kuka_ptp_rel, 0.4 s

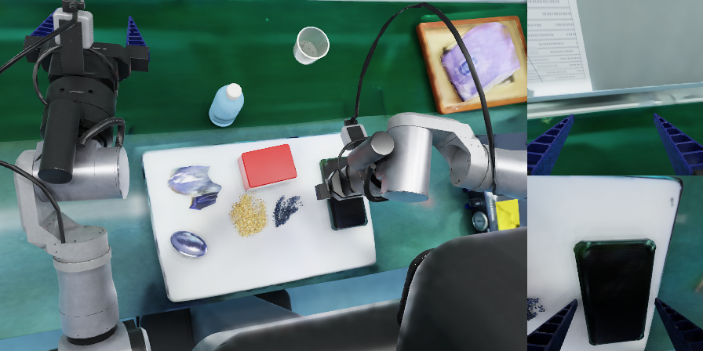R joints -48 -60 66 -122 -58 84 -19, 235 -222 17, 0 -9 -100, 4 -100 9, 99. L joints -9 8 6 -114 18 43 98, 532 227 176, 94 -13 -30, -13 -99 3, 103. Camera 168 185 850, 13 -27 -95, -13 -96 26

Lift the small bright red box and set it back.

R: PTP_REL {A1 -5.58, A2 -2.10, A3 -5.42, A4 -6.53, A5 -9.00, A6 7.04, A7 5.53}
R: GRIP(99.4)
